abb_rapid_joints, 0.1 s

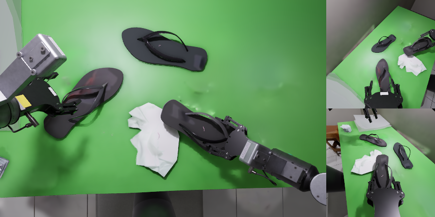R joints -40 39 0 -113 1 6 42, 253 -151 88, 38 66 -65, 89 -46 5, 59. L joints -26 72 54 -118 -50 47 -14, 357 199 151, 28 -36 -89, -79 -61 0, 69. Camera 302 32 689, 2 -9 -100, -1 -100 9
T_ROB_R: MoveAbsJ [-39.8,38.6,0.4,-113.5,0.5,6.3,42.0], vmax, fine, tool0;
T_ROB_R: g_MoveTo 59.4;
T_ROB_L: MoveAbsJ [-25.6,71.6,53.5,-117.7,-50.2,46.8,-13.5], vmax, fine, tool0;
T_ROB_L: g_MoveTo 69.0;

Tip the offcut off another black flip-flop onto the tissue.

T_ROB_R: MoveAbsJ [-28.4,42.1,-8.5,-112.0,-3.8,4.0,48.7], vmax, fine, tool0;
T_ROB_R: g_MoveTo 18.8;
T_ROB_L: g_MoveTo 70.4;
